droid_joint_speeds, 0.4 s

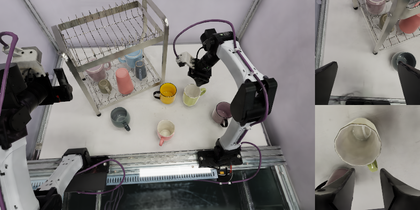R joints 9 101 95 -78 -20 -68, 328 -226 176, 6 36 -93, 98 -20 -2, 38. L joints 1 48 86 -70 0 0, 188 313 367, 85 3 -52, 4 -100 0, 90. Camera -155 -4 857, 47 -3 -88, -6 -100 0

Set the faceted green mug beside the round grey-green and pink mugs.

[0.00, 0.07, -0.06, 0.24, 0.01, 0.17, 0.57, 0.01, 0.00, 0.00, 0.00, 0.00, 0.00, 0.00]
